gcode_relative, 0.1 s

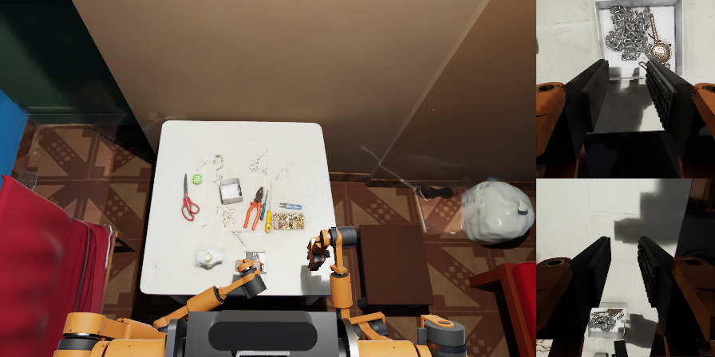R 316 -180 144, 0 0 -100, -100 -9 0, 23. L 309 49 77, 19 -1 -98, -7 -100 0, 31. Camera 29 6 1496, 42 -2 -91, 0 -100 2

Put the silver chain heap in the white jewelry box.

T1 G91 G1 X0.0 Y0.0 Z0.0 A0.0 B0.0 C0.0 S24.8
T2 G91 G1 X4.4 Y-0.4 Z-11.7 A0.2 B2.5 C-0.1 S31.1
